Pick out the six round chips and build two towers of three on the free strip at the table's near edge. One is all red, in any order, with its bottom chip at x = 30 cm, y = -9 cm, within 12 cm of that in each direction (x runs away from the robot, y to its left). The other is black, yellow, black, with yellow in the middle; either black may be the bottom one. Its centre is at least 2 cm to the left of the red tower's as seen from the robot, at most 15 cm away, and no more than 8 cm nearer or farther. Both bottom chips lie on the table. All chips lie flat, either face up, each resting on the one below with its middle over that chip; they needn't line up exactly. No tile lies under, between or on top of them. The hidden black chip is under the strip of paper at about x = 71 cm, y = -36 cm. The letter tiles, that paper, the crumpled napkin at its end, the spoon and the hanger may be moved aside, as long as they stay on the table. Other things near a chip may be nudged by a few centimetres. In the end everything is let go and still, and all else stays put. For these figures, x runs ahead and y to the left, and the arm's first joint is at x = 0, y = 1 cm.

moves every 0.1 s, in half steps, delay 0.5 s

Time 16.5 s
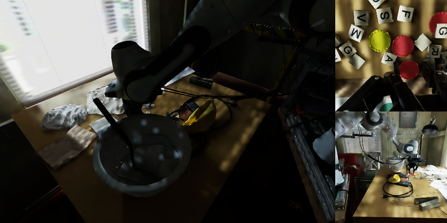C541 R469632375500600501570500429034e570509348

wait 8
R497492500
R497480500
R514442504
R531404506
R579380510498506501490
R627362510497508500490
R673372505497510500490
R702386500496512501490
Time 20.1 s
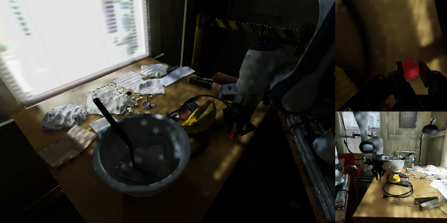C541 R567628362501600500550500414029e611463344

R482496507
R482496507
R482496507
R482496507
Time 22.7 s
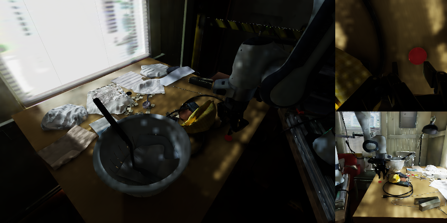C541 R559623366499600500543501410042e612462344

R320518542501568492500
R317528542501568492500
R314538542501566492500
R313544543501566492500
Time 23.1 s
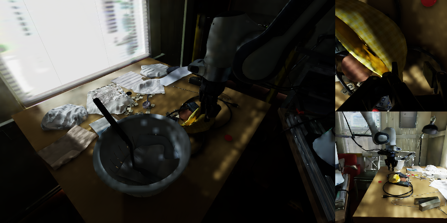C541 R535609369497600500515500401042e612462342

R320560542502560490500
R326572540504556492500
R360580532504540492500
R392584526503528495500
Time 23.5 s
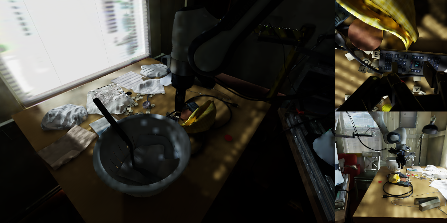C541 R509609375497600499483498402042e598471343

R433574519503516495500
R460558515503512495500
R478530508502508493500
R487508503501506494500
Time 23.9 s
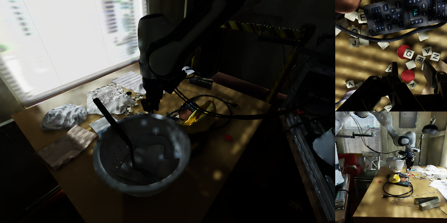C541 R485616380498600499456498410042e581487344

R493492501501506494500
R494486499500506497500
R499488498502506496500
R500490497501506494500
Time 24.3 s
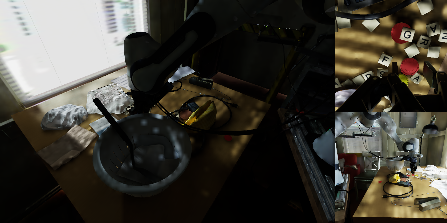C541 R476629382498600500450499413042e572502345

R503492497501504494500
R501494502
R503498503
R504502505
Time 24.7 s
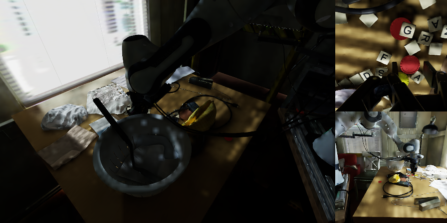C541 R474630383498600500449499414042e571505346

R503502503
R503502503
hold
hold
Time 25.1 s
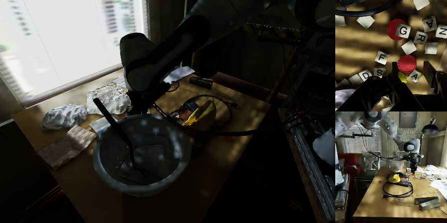C541 R474628382500600499447499415042e571505346

hold
hold
R500504497
R502510496
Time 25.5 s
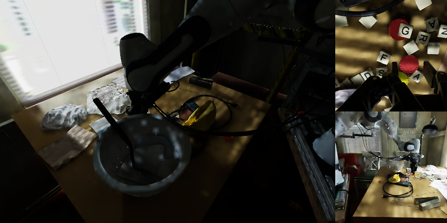C541 R474629383501600500447500415042e571505346

R502516496
R502522496
R500522497
R497520500
R494514499
R492508499
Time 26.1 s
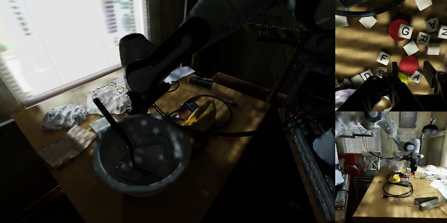C541 R474629382501600500448501415042e571505345

R490504500
R490502500
R492502499
R493504501
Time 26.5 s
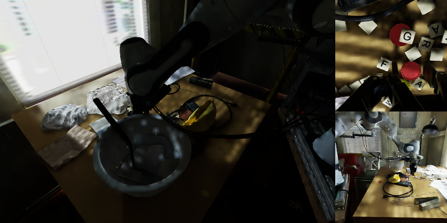C541 R476632382503600500448501415042e571507345

R494504499
R496502498
hold
hold
hold
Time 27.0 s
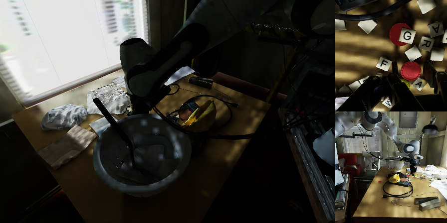C541 R475632382502600500448501415042e570507345

hold
hold
R503498500498500501460
R503498500498500501460
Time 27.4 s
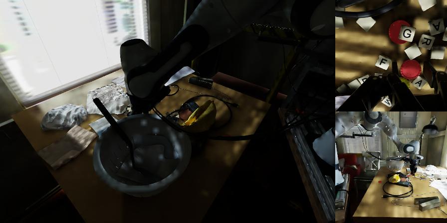C541 R475633382501600501448501415042e570507345

R503498500498500501462
R504498499500500500471
R504498499500500500471
R505498496500500500471
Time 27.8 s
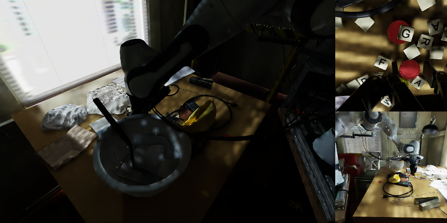C541 R474633382501600501448501415040e570507345

R505498496
R505498496
R506498498
R506498498
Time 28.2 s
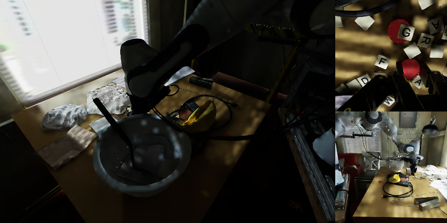C541 R474633382500600500447500415030e570507346

R506498498
R503498497
hold
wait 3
R498486501
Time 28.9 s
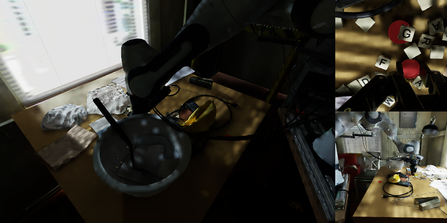C541 R475633382500600500447500415030e571507346

R497474503
R508438501
R523406497499498498490
R571388488500492497490
R616380480501488494490
R660396472501482494490
R687412466501480494490
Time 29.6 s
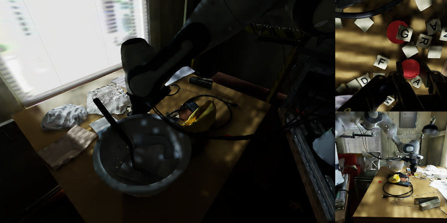C541 R474631382500600500447500415030e571505345

R700438463503478497490
R705454463503478497490
R704470462503478500490
R700478463501478502490
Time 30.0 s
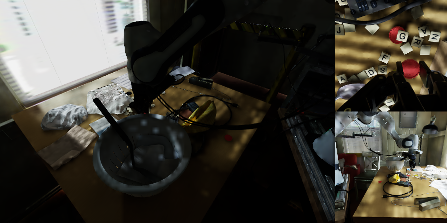C541 R480617380499600500449499414030e578493344

R694488465503478503490
R688496467503478503490
R681510468503480503490
R674520469501480504490
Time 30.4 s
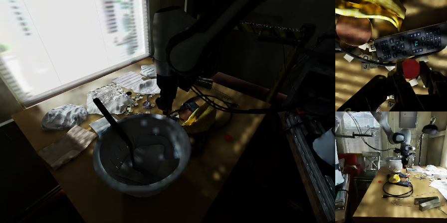C541 R506609375501600499456500410030e593474341

R655542474502482506490
R638560479502484506490
R595568489502488506490
R557572500503492503490
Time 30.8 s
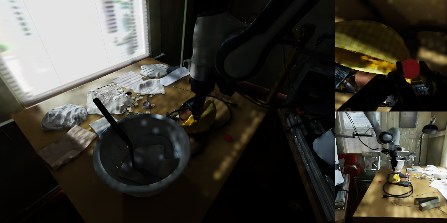C541 R535610368502600499465500406030e610463341

R516564513503496503490
R489560522
R476548525
R471536524
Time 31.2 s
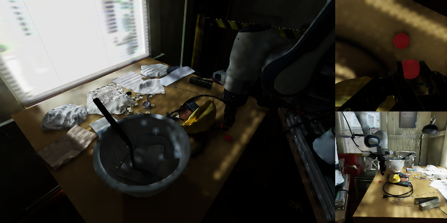C541 R560618362502600499472500404030e619459341

R465526521
R462518521
R462516521
R462514521
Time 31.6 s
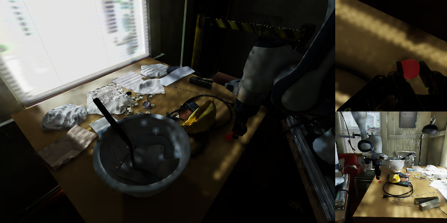C541 R569626360501600499474500404030e614461341

R464512519
R464512519
R464512519
R464512519
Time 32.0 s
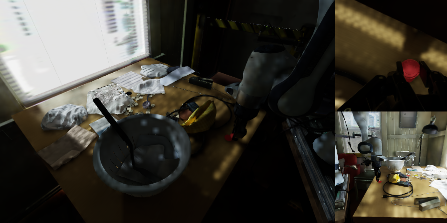C541 R570629360501600500474500404030e610463342

R468510518
R477510513
R485506507
R493502501
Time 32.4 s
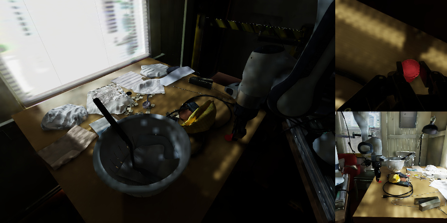C541 R569629360501600500474500403030e609463343

hold
R502494496
R503494497
R503494497
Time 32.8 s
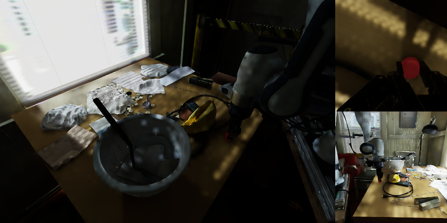C541 R565630363500600500474500403030e607465344

R503494497
R503494497
R503494497
R503494497
R503494497
R505496496
R505498496
R505498496500500500514
R502500499500500500513
R500498500500500500513
R499496498500500500505
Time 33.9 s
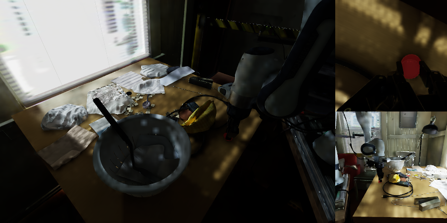C541 R564631363500600500474500403030e606465344

R497472500500498500500
R494448499
R458418506499482498500
R422396509497468497500
